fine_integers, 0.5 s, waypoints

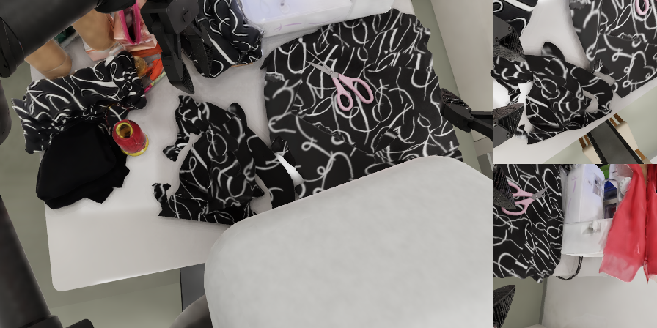R 376 -344 188, 78 21 -59, 26 -96 1, 92. L 431 121 140, -57 -20 -80, -77 48 43, 55. Camera 145 56 824, 17 -1 -98, -8 -100 0
37624,-34361,18773,-26768,-3651,-13679,9240,43072,12086,14036,13320,-21236,-1884,5505

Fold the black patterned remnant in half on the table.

37624,-34361,18773,-26768,-3651,-13679,9240,43079,17701,22409,13399,-21240,-1846,5542
